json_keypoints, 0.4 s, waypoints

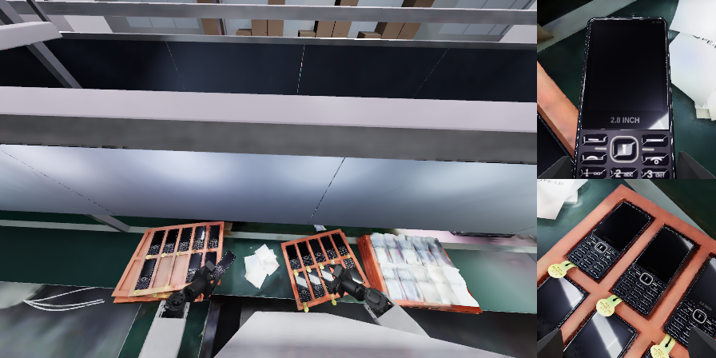R 268 -225 166, 52 57 -64, 77 -63 6, 67. L 258 297 177, 58 -37 -72, -56 -83 -2, 55. Base. Camera 162 60 1005, 62 0 -78, 2 -100 1
{"right": {"points": [205.7, -292.8, 243.2, 234.0, -197.0, 163.8, 301.1, -252.0, 168.9]}, "left": {"points": [187.9, 341.7, 263.5, 237.1, 265.9, 176.2, 278.8, 328.0, 177.9]}, "base": [0.0, 0.0, 0.000]}

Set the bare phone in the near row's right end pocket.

{"right": {"points": [223.4, -271.0, 256.6, 240.2, -170.3, 179.6, 313.8, -218.4, 183.0]}, "left": {"points": [208.7, 304.8, 263.4, 244.1, 222.2, 176.4, 293.7, 272.1, 177.7]}, "base": [-0.1, 0.0, 0.000]}
